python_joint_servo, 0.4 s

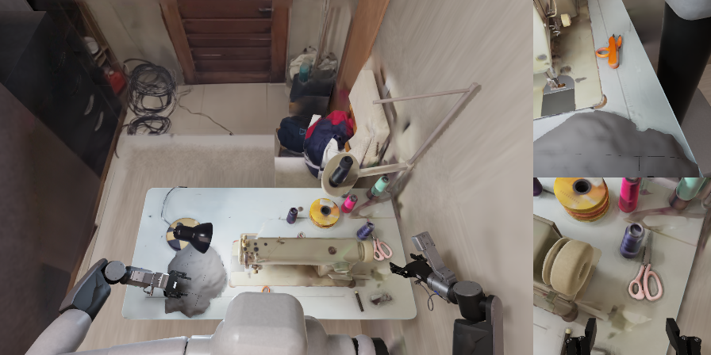R joints -70 48 91 -127 35 61 64, 261 -439 233, 54 17 -83, 35 -94 3, 70. L joints -44 99 83 -102 -35 -35 -61, 212 302 65, -6 -73 -68, -98 17 -9, 48. Camera 38 15 1215, 48 -1 -88, 0 -100 1
right.servo_j([-1.227, 0.838, 1.589, -2.212, 0.608, 1.071, 1.122])
right.gripper.move(0.070)
left.servo_j([-0.767, 1.734, 1.449, -1.788, -0.605, -0.603, -1.060])
left.gripper.move(0.048)

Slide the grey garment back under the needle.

left.servo_j([-0.717, 1.743, 1.453, -1.747, -0.621, -0.564, -1.064])
